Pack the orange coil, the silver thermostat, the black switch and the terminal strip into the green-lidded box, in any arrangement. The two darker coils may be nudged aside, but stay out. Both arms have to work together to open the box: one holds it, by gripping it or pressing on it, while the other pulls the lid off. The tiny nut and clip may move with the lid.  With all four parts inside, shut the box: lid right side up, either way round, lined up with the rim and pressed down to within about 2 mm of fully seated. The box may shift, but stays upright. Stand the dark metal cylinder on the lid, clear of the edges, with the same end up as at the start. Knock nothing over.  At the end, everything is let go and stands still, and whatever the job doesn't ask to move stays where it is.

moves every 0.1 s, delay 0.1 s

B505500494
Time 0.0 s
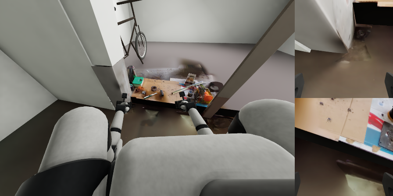C545 R576657388512566574597478504090e569603272 L436655386484564575598521503089e451603269

R501498501 L501503498 B510501492
R501497501 L502503498 B515501491
R502497501 L502503498 B518501490
R502498501 L502503498 B519501490
R502498501 L502503498 B519502490
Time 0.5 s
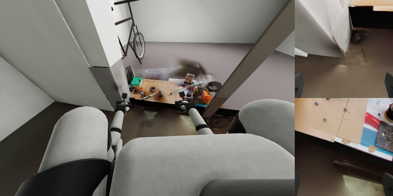C546 R580661388513566574598478502090e570607271 L440658388485564575598521501089e452607270

R501497502 L501502499 B518502490
R500498501 B518502489
B518502489
B519502489
B519502490
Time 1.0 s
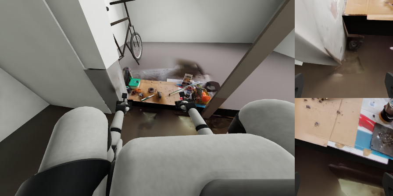C546 R581659390512566574597478504090e574605273 L441656387484564575598521503089e456604270

B519502490
B519502490
B519501490
B519501489
B519501489
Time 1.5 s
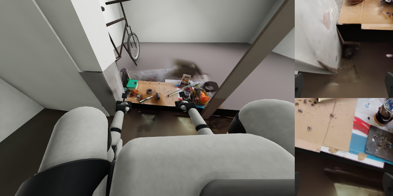C545 R581654388513566574598478502090e573600271 L442651387485564575598521502089e455600269

B519501490
B518501490
B518501490
B518501490
B519501490
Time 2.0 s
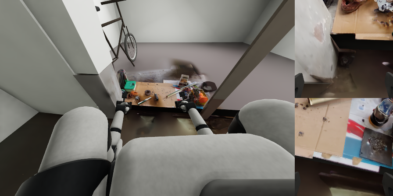C546 R582661385513566574598478502090e573607268 L442658384485564575598521502089e455606267

B519501489
B519500489
B519500489
B519500490
B519501492
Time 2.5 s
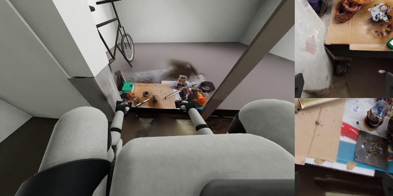C545 R579657386512566574598478503090e571603270 L440654384484564575598521503089e454603267

B519501494
B519502496
B519502497
B519502497
B519502497
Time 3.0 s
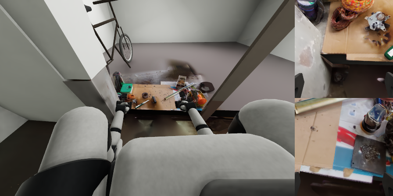C546 R579659388512566574597478503090e571605272 L439656386484564575598521503089e454604269

B519503497
B518503497
B518503497
B518503497
B519503497
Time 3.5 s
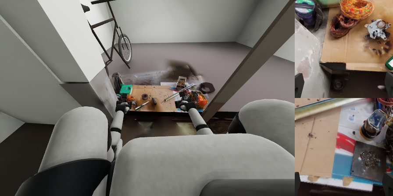C545 R580658388512566574597478504090e573604271 L440656385484564575598521503089e455604267

B519503497
B519503497
B519503497
B518503497
B518503497
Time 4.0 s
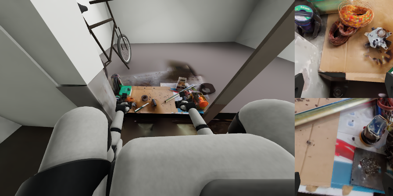C545 R578659387512566574597478504090e571605270 L439656385484564575598521503089e453604268

B518503497
B519503497
B519503497
B519504497
B519504497
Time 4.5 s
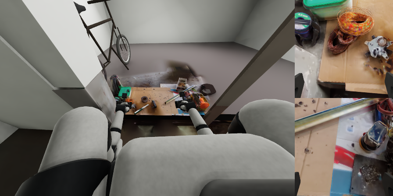C546 R580658385511566574597478505090e575604268 L441655380483564575598521504089e457604263

B519504497
B519503497
B518503497
B518503497
B518503497
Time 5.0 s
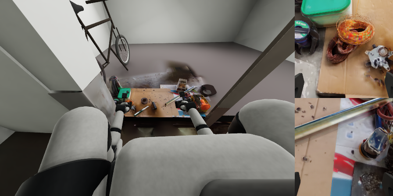C545 R585658392512566574597478504090e578604276 L445656389483564575598521504089e461604272

B518504497
B519504497
B519503497
B519503497
B519503497
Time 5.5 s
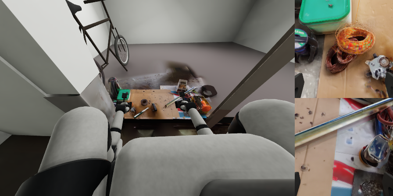C546 R578659386512566574597478503090e571605269 L439657383484564575598521503089e453605266

B519503497
B519503497
B518503497
B518503497
B518503497
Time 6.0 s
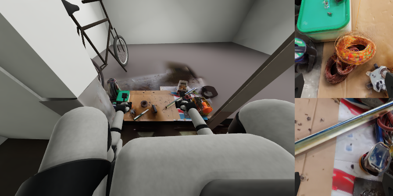C545 R581656389511566574597478505090e575602272 L441654385483564575598521504089e457602268

B519503497
B519503497
B519503497
B519503497
B519502497
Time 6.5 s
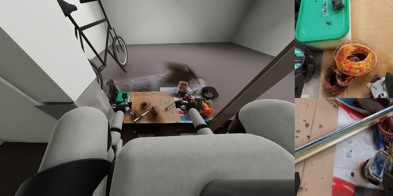C544 R576653393511566574597478505090e571600276 L436651388482564575598521505089e453599270

B519502497
B519502498
B519502498
B519502497
B519502497
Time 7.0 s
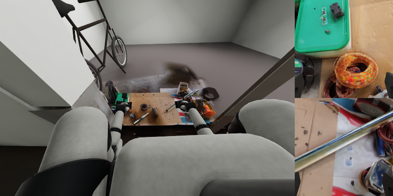C546 R581657387512566574597478504090e574603270 L441655384484564575598521503089e456603267

B519503497
B519503497
B518503497
B518502497
B518502497
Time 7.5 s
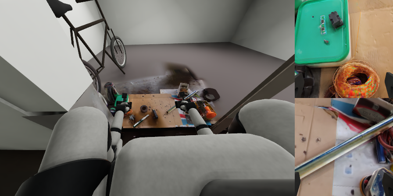C546 R582655384512566574597478504090e575601267 L442652381484564575598521503089e457600264

B519502497
B519502497
B519502497
B519502497
B519503497
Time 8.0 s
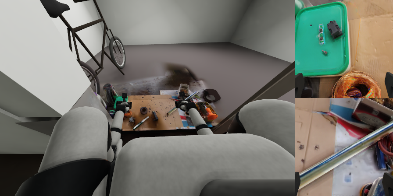C546 R580658388512566574597478503090e573604271 L441656386484564575598521503089e455604268

B519503497
B519503497
B514502498
B509500499
hold
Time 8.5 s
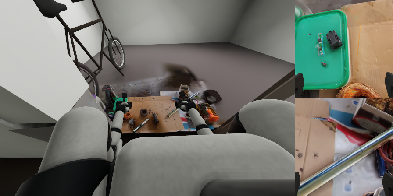C545 R579656385512566574597478504090e572602268 L440654383484564575598521503089e454602265

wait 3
B506500499
B510500500
B515500500
B518500500
B518500500
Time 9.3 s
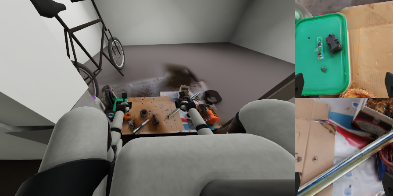C545 R579658389512566574597478504090e572604272 L439655386484564575598521503089e454603269

B519500500
B518500500
B519500500
B519500500
B519500500
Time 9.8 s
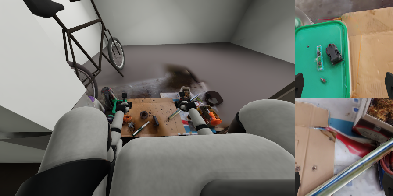C545 R579658389512566574597478504090e573605272 L440656385483564575598521504089e455604268

B518500500
B518500500
B518500500
B518500500
B518500500
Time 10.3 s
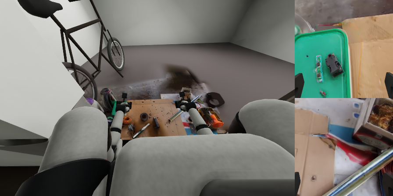C545 R579657387511566574597478505090e573603270 L439654383483564575598521504089e455603266

B518500500
B519499500
B519499500
B519499500
B519500501
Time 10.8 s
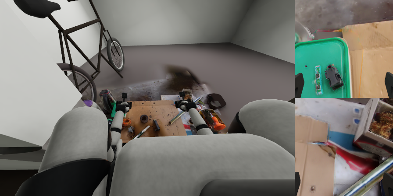C545 R581657389512566574597478504090e573603272 L441654386484564575598521503089e455602269

B518500500
B518500500
B513500500
B509500500
hold
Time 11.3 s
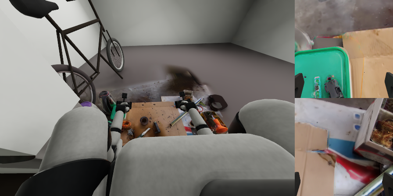C546 R580659387512566574597478503090e573605269 L440656384484564575598521503089e455605266

hold
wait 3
L500501499e501500500
L501502497497502500500e505502500
L501505495493504499500e510503500
L499508490490503498500e516504500
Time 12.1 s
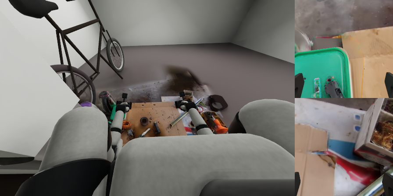C545 R577655392512566574597478503090e569601276 L437653390486566573598521500089e453601273

L497511484488502497500e519505500
L496514476485500495500e522505499
L493515470484497493500e523505500
L492513466485494491500e522504500
L493511465486492490500e520503500
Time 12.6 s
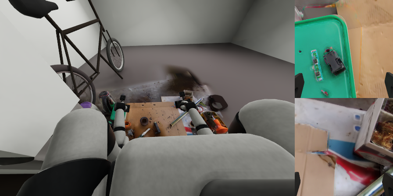C545 R577655392512566574597478503090e569601276 L433659378493584554599511496089e462603274

L495510467488491491500e518502500
L498507474491492493500e515501500
L500505483495495495500e510501499
L500502492498498497500e504500499
L500501496
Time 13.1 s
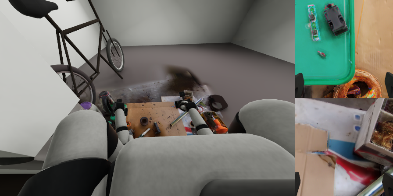C545 R577655392512566574597478503090e569601276 L432662367497591542600501505089e468604274

L500501497
L499501498
L499501497
L500501498
hold
hold
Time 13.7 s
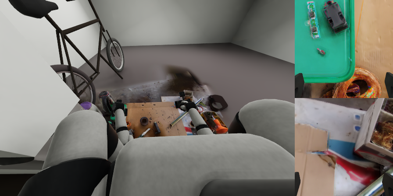C545 R577655392512566574597478503090e569601276 L432662367498591541600500505089e469604274

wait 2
L500504501500499500492
L501507502500500500492
L503511506500500501478
L504512511501501501482
L506513513502501500474
L505511514502501500484
